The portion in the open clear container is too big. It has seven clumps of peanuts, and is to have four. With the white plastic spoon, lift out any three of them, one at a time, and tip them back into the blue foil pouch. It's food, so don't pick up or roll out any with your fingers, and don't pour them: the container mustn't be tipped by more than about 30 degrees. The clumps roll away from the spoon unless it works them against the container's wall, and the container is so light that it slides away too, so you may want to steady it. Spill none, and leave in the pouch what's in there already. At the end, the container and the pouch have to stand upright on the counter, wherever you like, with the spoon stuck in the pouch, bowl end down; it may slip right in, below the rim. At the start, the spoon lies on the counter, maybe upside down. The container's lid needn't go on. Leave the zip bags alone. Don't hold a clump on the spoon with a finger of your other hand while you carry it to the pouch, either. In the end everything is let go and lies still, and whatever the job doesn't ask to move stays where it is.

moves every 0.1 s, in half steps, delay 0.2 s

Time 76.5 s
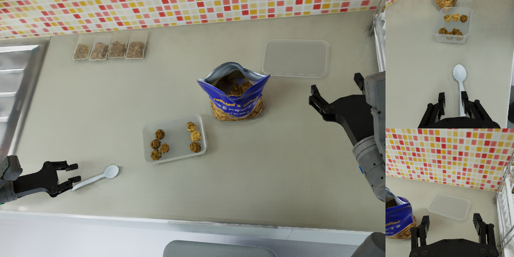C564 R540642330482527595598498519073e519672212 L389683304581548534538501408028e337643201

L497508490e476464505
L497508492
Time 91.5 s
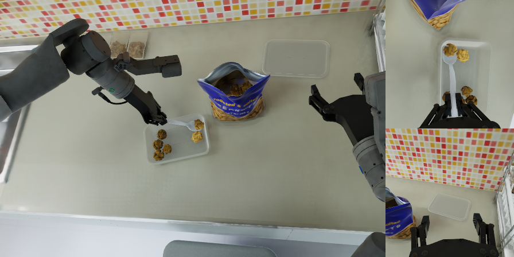C564 R540642330482527595598498519073e519672212 L448678334535592485524476406009e374589289

L498504500511504477493
L494492497510504479493
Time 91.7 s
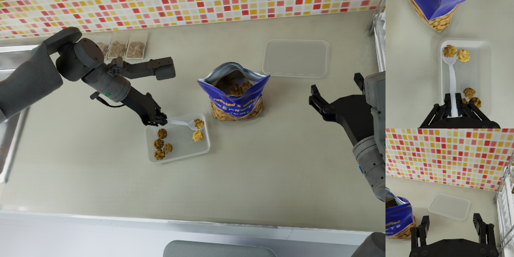C564 R540642330482527595598498519073e519672212 L448680334543590488521477405009e369591288

L494482499510504481493
L496482498512504481493
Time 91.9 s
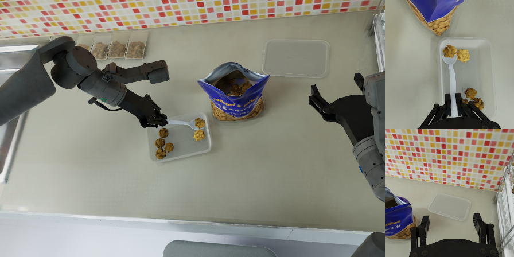C564 R540642330482527595598498519073e519672212 L447680334550586490518479404009e364593286

L494468497512504481493
L491456495512502481493
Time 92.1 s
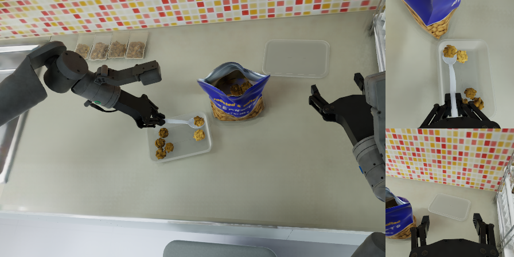C564 R540642330482527595598498519073e519672212 L447678334557582494515482403009e358594284

L511428491515506488493
L528408485516508496493
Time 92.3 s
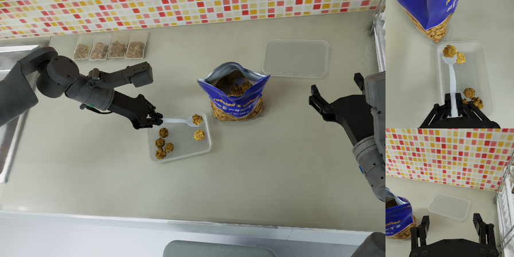C564 R540642330482527595598498519073e519672212 L446675333561579495513484402009e355594282

L546394481516512502493e497470492
L548396481517510506493e508468497
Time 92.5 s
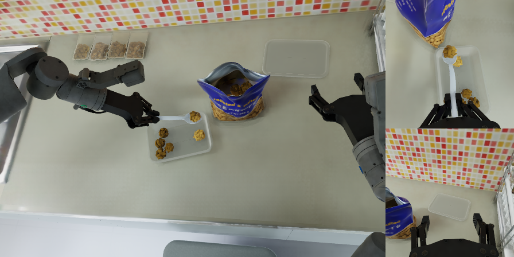C564 R540642330482527595598498519073e519672212 L447668332563578498511488401009e352592279

L554396476517510506493
L555394474517512506493
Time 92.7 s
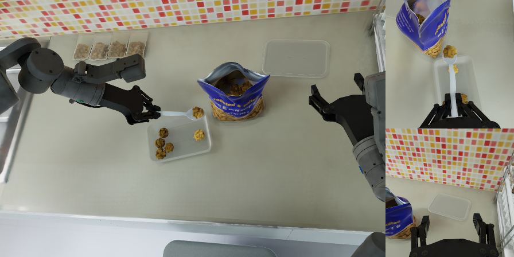C564 R540642330482527595598498519073e519672212 L451659330561579500508493401009e352589279

L557398484517512508493
L559398491517512510493
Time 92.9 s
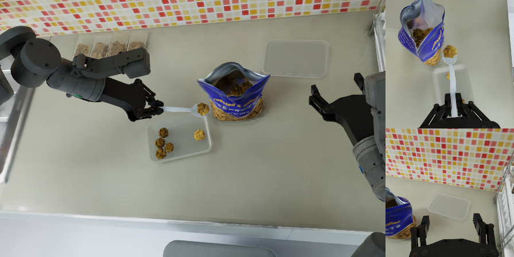C564 R540642330482527595598498519073e519672212 L456649328559580502505499400009e354585279

L558428532517512510493
L556456572517512508493e582482533
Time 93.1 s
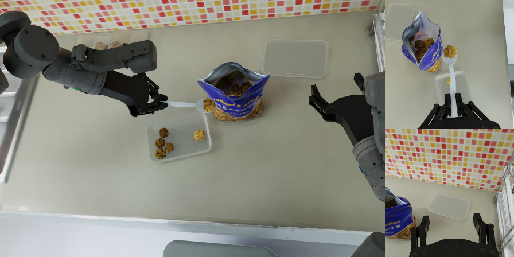C564 R540642330482527595598498519073e519672212 L461639326557582504501504400009e358579279

L541488580513508507493e572502532
L534500567508504503493
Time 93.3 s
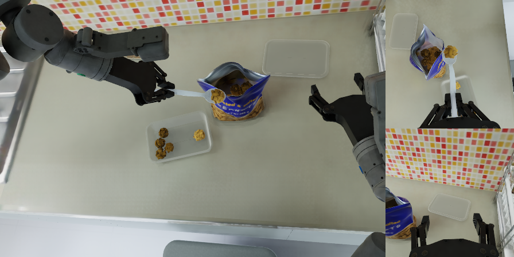C564 R540642330482527595598498519073e519672212 L467632333553584507495512401009e367575282

L519504544
L511504527
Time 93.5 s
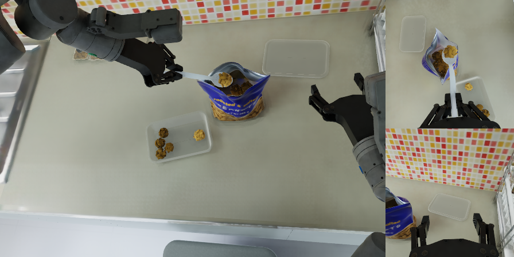C564 R540642330482527595598498519073e519672212 L471632339552585509493515401009e373575285

L505502511
L502502504
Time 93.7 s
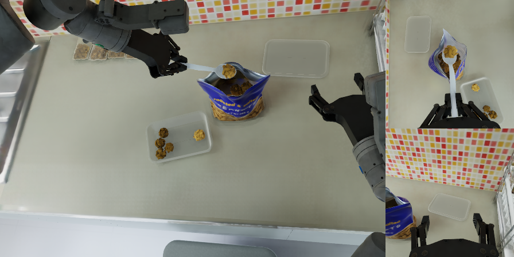C564 R540642330482527595598498519073e519672212 L472632342552585510494515401009e375576286

hold
hold
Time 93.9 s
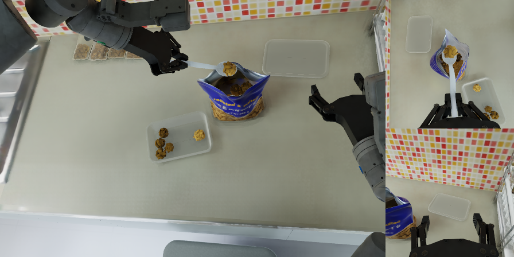C564 R540642330482527595598498519073e519672212 L472632343552585510494515401009e376576286

L506502499507506507493
L508504499513510513493
L515504494523516522493
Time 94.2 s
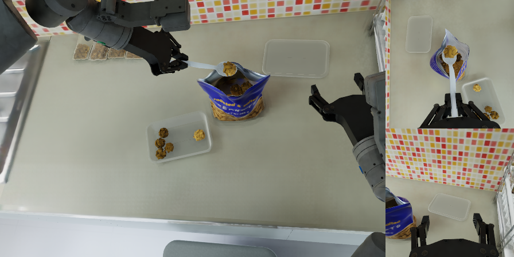C564 R540642330482527595598498519073e519672212 L472633343551586510492516402009e377575286

L519506494529520527493
L527506491534524532493
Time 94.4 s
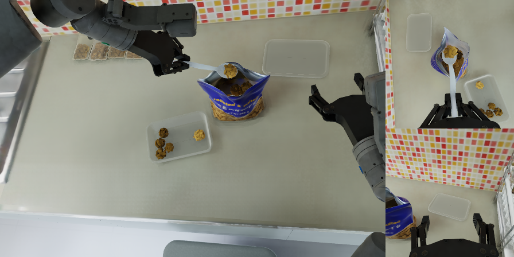C564 R540642330482527595598498519073e519672212 L473633343547587513488521403009e379574286

L523508493536526536493
L525508491536526536493
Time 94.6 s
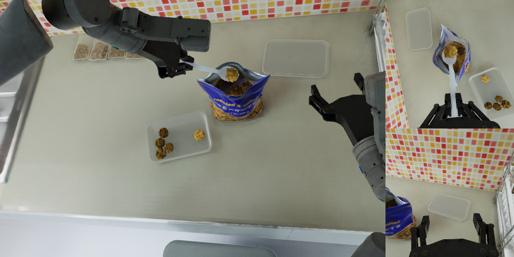C564 R540642330482527595598498519073e519672212 L475634343539590520479529407009e383570285

L523508491536526536493
L521508494534524534493
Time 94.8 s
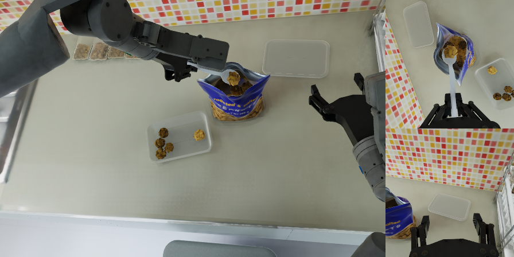C564 R540642330482527595598498519073e519672212 L478636342527591531463539416009e390566283

L521508494532522533493e551486488
L516504496523516524493e534498496
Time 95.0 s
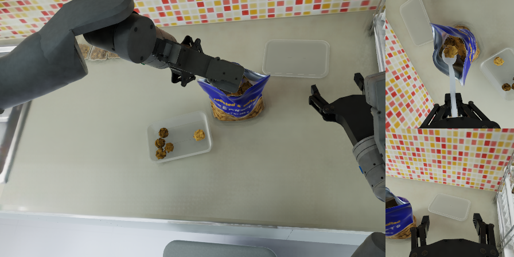C564 R540642330482527595598498519073e519672212 L479636342521590537454543422009e395564282

L515506490513512513493
L508502495509506507493
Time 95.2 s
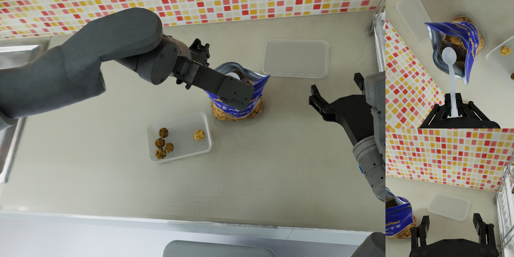C564 R540642330482527595598498519073e519672212 L481637342514588546444545431009e399562281

L506502497507504505493
hold
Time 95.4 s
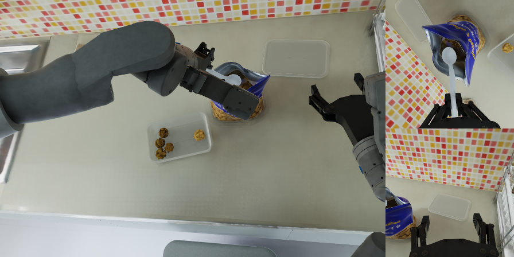C564 R540642330482527595598498519073e519672212 L482637341513586549440546434009e401562281

hold
L494478501494494499493
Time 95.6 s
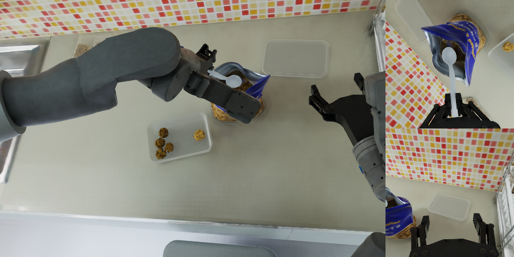C564 R540642330482527595598498519073e519672212 L482638341512586550439546436009e402562281

L488460501487486495493
L474430501483478490493e481488494
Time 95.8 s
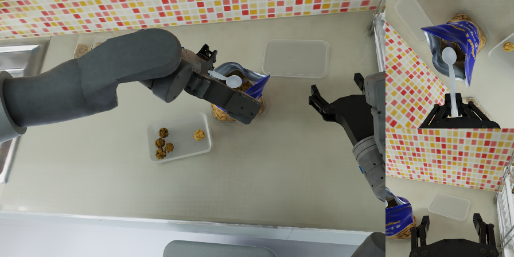C564 R540642330482527595598498519073e519672212 L481637340511587549440544434009e402561280

L459416496476472487493e471482489
L432430483480474486493
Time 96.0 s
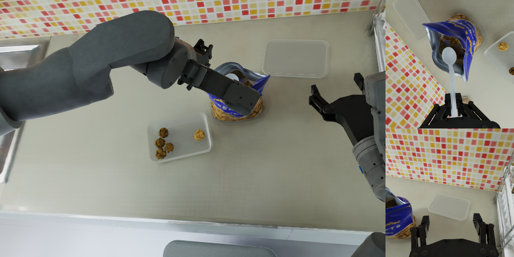C564 R540642330482527595598498519073e519672212 L480633340510589545444542429009e401561280

L410452468485480490493
L403496458479478490493
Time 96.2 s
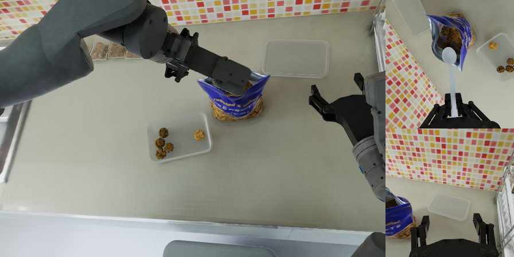C564 R540642330482527595598498519073e519672212 L475626339510592538453538420009e397559279

L409526462474472487493
L424566468468466485493
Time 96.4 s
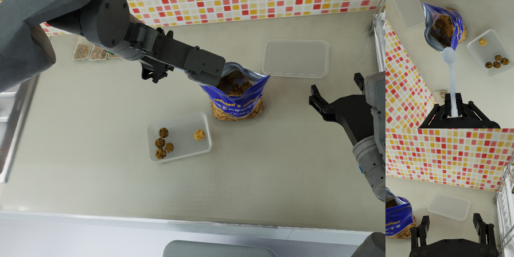C564 R540642330482527595598498519073e519672212 L463622334511594531463533413009e386557277

L439588475466462484493e443538512
L445600476464462484493e449546514
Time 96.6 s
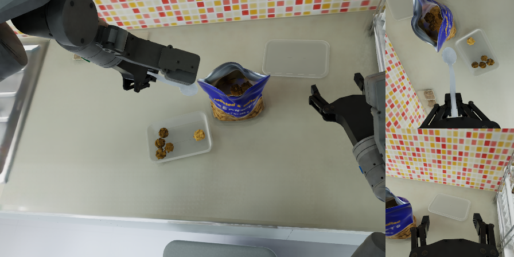C564 R540642330482527595598498519073e519672212 L457626332512596525472527408009e380559277

L439598481464462486493
L445592480466464486493
